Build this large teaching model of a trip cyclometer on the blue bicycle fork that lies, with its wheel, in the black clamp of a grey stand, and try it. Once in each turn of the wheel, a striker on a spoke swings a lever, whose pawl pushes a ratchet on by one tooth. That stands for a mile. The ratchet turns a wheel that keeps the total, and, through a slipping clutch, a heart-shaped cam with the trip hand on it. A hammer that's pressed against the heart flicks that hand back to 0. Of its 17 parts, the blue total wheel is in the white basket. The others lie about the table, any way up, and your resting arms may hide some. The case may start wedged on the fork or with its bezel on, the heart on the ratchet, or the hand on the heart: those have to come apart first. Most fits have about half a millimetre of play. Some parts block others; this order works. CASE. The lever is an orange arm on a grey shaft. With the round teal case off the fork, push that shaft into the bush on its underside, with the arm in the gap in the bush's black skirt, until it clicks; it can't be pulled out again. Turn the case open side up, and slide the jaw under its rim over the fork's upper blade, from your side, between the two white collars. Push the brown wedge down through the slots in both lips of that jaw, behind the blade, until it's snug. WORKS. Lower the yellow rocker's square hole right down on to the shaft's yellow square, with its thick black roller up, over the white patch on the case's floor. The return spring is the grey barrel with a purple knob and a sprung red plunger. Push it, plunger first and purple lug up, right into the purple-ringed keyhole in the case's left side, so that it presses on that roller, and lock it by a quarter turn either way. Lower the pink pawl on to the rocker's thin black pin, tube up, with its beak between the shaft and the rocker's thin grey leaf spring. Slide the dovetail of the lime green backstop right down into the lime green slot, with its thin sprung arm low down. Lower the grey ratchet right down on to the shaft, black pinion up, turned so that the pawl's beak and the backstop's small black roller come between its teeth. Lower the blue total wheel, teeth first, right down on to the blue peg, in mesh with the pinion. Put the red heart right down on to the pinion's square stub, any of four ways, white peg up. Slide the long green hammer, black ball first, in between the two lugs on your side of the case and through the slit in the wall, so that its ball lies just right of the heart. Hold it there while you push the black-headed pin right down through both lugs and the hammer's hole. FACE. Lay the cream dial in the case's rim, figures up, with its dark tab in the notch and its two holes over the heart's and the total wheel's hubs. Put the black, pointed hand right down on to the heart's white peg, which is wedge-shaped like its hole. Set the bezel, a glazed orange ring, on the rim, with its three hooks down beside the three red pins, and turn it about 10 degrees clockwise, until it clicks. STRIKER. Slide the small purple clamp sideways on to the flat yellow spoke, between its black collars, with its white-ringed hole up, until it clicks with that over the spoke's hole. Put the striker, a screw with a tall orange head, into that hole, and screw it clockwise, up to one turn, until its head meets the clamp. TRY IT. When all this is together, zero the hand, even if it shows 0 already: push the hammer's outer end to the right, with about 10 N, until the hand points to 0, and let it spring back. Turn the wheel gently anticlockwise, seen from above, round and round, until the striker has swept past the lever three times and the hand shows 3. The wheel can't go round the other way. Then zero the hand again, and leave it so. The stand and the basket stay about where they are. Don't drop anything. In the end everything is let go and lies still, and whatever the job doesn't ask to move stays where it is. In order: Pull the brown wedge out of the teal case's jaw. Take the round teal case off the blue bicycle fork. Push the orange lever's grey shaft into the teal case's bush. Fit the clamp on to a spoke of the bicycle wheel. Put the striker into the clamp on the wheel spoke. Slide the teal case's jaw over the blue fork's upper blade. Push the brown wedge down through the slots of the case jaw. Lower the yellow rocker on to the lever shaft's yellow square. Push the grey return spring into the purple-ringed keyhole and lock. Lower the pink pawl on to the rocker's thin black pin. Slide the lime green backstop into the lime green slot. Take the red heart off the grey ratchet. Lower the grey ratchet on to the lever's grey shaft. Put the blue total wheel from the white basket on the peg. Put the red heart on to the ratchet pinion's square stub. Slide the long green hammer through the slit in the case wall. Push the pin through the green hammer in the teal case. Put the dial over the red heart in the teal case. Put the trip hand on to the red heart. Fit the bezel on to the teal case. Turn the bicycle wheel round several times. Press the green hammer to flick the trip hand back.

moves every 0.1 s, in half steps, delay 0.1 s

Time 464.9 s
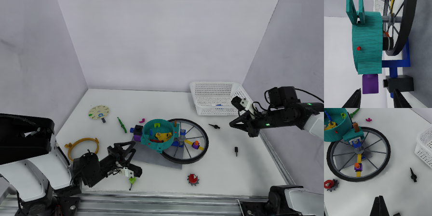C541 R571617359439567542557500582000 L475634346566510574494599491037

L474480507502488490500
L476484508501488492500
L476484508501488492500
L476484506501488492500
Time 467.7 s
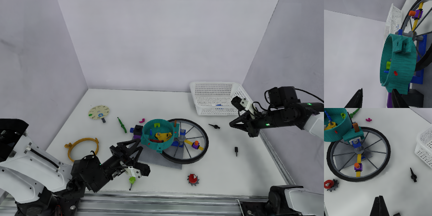C541 R571617359439567542557500582000 L484620339565502576512599487032

L569474492479490539500
L568492530479488545500
L567512549478490554500
L557524571476492553500
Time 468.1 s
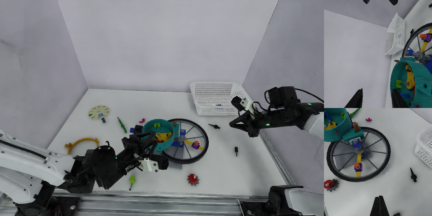C541 R571617359439567542557500582000 L498603336564506576515597479032

L549530585472494551500
L531544589467496547500
L519552586463498546500
L508564576462500543500
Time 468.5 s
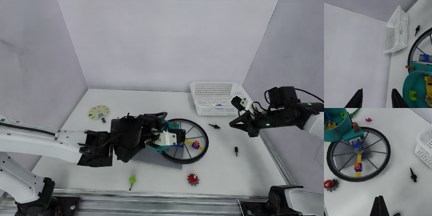C541 R571617359439567542557500582000 L507594350559517579511595471032

L500578575458498542500
L495588575454498538500
L490592573452496535500
L483602573451494535500
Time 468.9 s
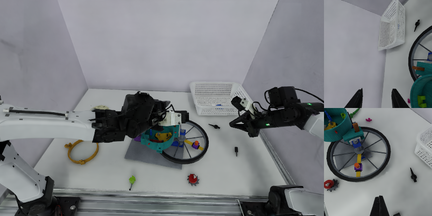C541 R571617359439567542557500582000 L509594364555530578508591459032

L478608569448492532500
L476608559450494530500
L470614557448492530500
L466618556446492529500
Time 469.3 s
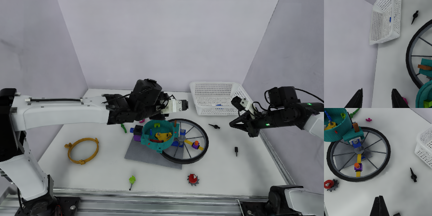C541 R571617359439567542557500582000 L509600377550544574508583445032

L466612549447492527500
L455616547445488526500
L444620541442486523500
L443612528447488523500
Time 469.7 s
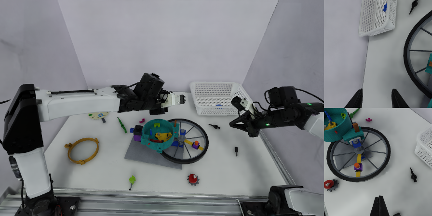C541 R571617359439567542557500582000 L507609388545557568509573433032

L437612525445484520500
L431614523442484519500
L439600515447486516500
L430604516445482516500
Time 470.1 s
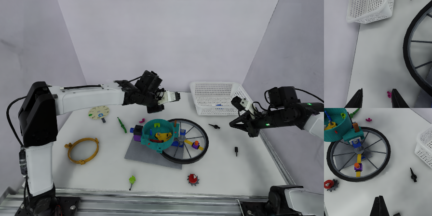C541 R571617359439567542557500582000 L502618397540568561515561422032

L422606513441480516500
L434594501448484514500
L425598502444482513500
L417602499439478513500
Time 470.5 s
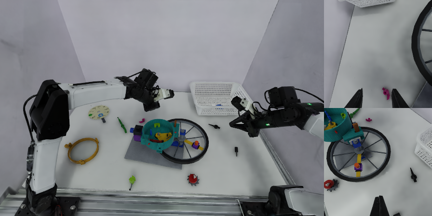C541 R571617359439567542557500582000 L496626404536576554524548416032

L431586489446484512500
L424590493443480510500
L416594485439478509500
L431580478445482509500
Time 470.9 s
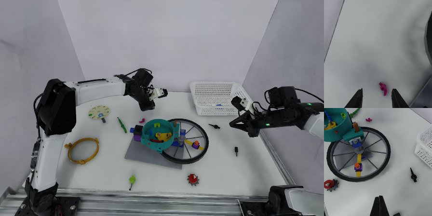C541 R571617359439567542557500582000 L489633409533583546533535412032

L425582478443480509500
L426580470443482509500
L433574468446482507500
L441564463452486510500
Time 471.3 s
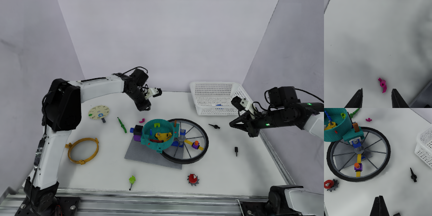C541 R571617359439567542557500582000 L483640413531587537543522412032

L449566459455490511500
L461562455460494510500
L465562457462496509500
L464562459462494509500
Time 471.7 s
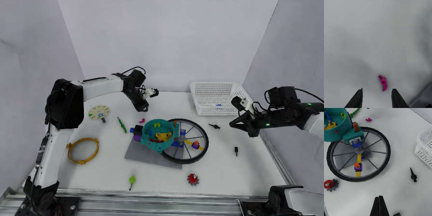C541 R571617359439567542557500582000 L480644415530590532548515413032

L461560462464494510500
L460556464464494510500
L463554462466496511500
L463552462467496509500
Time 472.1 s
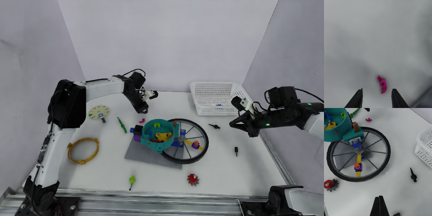C541 R571617359439567542557500582000 L479648415530591529550511414032

L464548459469498510500
L465544457469498510500
L467540458470498510500
L468540456470500512500
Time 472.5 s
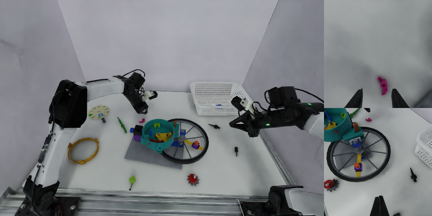C541 R571617359439567542557500582000 L479649416531591528551510414032

L468540456470500512500
L467540458470500512500
L468538456472500511500
L469528458475500510500
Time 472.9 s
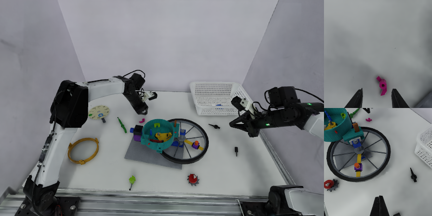C541 R571617359439567542557500582000 L478651415530592525551507414032

L476518461481500510500
L483512466484502509500
L487510472488502508500
L491506479492502505500
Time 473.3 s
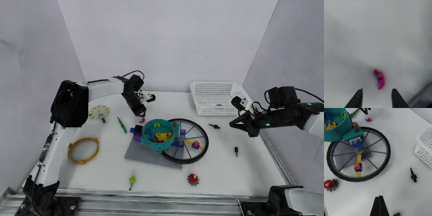C541 R571617359439567542557500582000 L475653412528594519552502414032

L496504488
L500500494
hold
hold
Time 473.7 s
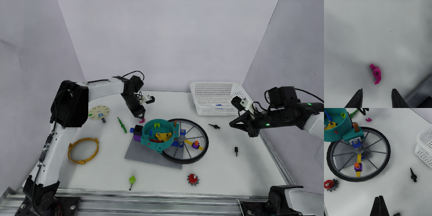C541 R571617359439567542557500582000 L474654410526595516551500414032

hold
L505508504
L509518505501500498500
L510528508
L513536511501498498500
L511534511
L512528509
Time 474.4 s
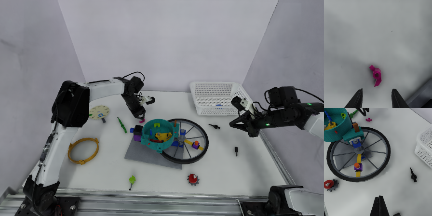C541 R571617359439567542557500582000 L474656410526595515551500414032

L510518508
L510514508
L509516505
L511522506
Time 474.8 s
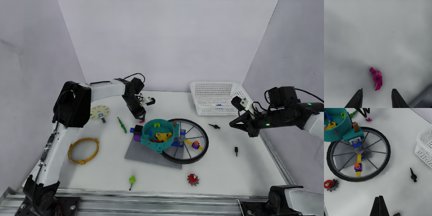C541 R571617359439567542557500582000 L475657411526595516551500414032

L512528507
L512532507
L512534507
L514532508
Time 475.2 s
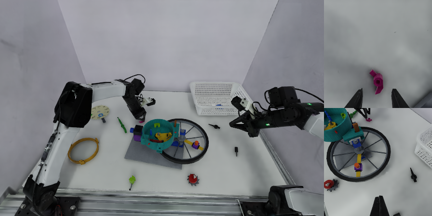C541 R571617359439567542557500582000 L475660411526595516551500414032

L516528508
L515524506
L513518505
L514514503
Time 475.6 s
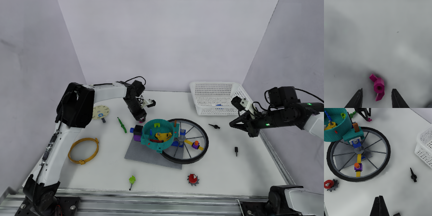C541 R571617359439567542557500582000 L475662412526595515551500414032

L512512502
L512512502
L513512500
L511512500
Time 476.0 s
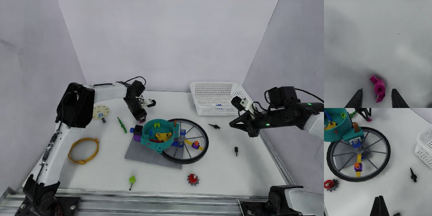C541 R571617359439567542557500582000 L476662412526595516552500414032

L507510498
L503508499
L498504499
L496502500
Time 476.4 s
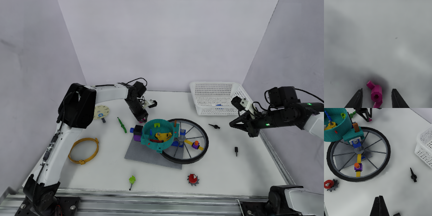C541 R571617359439567542557500582000 L477663412527595517552500415032

L496502499
L496502500
L496502499
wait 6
L497498501500500500468
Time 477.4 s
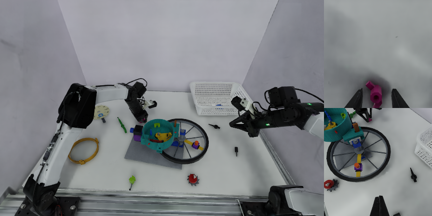C541 R571617359439567542557500582000 L477664412527595516552500415032

L497498501500500500468
L497498501500500500483
L497498501500500500488
L499498502500500500488
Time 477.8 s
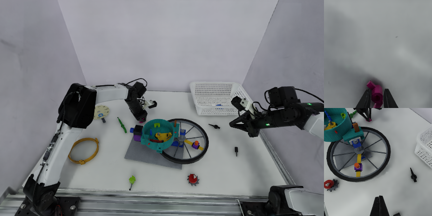C541 R571617359439567542557500582000 L477664412527595516552500415013

L500498500500500500488
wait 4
L500462500
L501424498
L523388483503498499490
L549362472508496497490
L565352447508494495490
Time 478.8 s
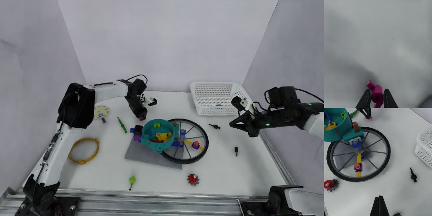C541 R571617359439567542557500582000 L478658412526595516553500415013

L556374448508496497490
L557362445509494493490
L545362444510490491490
L540358434510488491490
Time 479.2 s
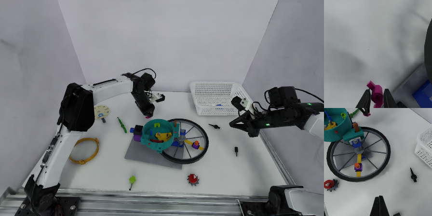C541 R571617359439567542557500582000 L488645404527595517552500414013

L540356421510486491490
L534378438510490491490
L535384434508490490490
L527402435507488494490
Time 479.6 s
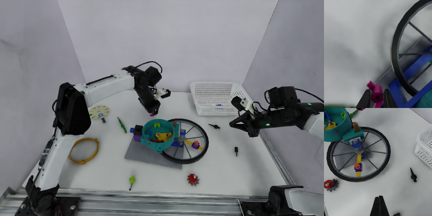C541 R571617359439567542557500582000 L495632394529594519554501416013

L528410427504488495490
L528412427505488493490
L533418418505490493490
L531426418505488493490
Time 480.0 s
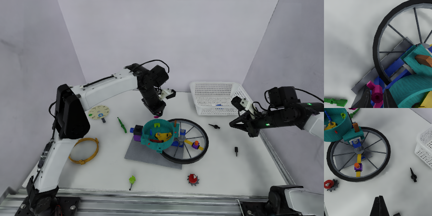C541 R571617359439567542557500582000 L500626384528594519556500417013

L530434421504486495490
L533444401498490493490
L540446376493494491490
L545450359487500489490
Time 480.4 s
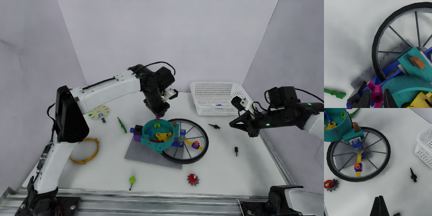C541 R571617359439567542557500582000 L501624382521593529564509424013

L544454361482506487490
L525462405489502489490
L498486459494492493490
L486502486497488497490
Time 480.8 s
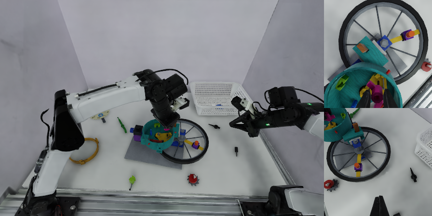C541 R571617359439567542557500582000 L510621362526594520560501420013

L490502486500492496490
L502492494504494491490
L506482500507496488490
L510476502508496486490
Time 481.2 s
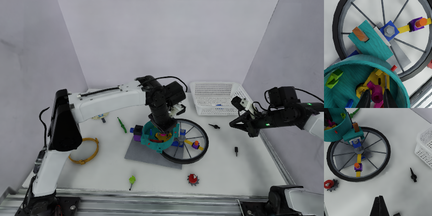C541 R571617359439567542557500582000 L507627360521596517563501422013

L510476502508498486490
L510478502508498486490
L508484501507498488490
L508486501506498489490
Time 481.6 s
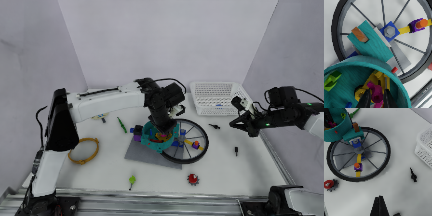C541 R571617359439567542557500582000 L507628360523596518563500422013

L508484501505498491490
L508484501505498493490
L506484500505498493490
L504484500505498493490
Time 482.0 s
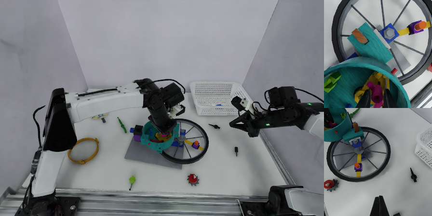C541 R571617359439567542557500582000 L508628360524595519563500422013

L504484500504498495490
L504484500504498495490
L503486499
L503486499
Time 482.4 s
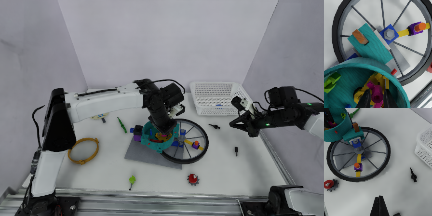C541 R571617359439567542557500582000 L508628360525595520564499423013

L502486501
L501488503
L500492504
L501496503
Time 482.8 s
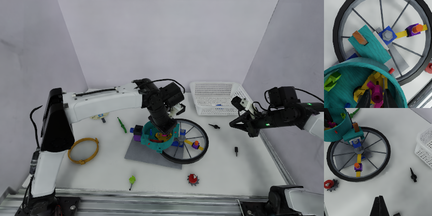C541 R571617359439567542557500582000 L508627360526594521564499423013

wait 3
L500500500501502498490
L500502500503502497490
L501504498
L499508497
L501512498
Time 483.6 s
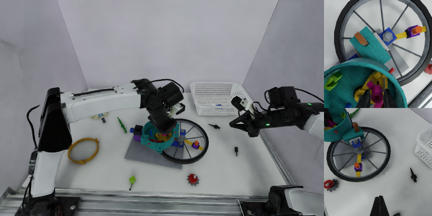C541 R571617359439567542557500582000 L508626360528594522564499423013

L501516498
L499518497
L499516497
L499518497
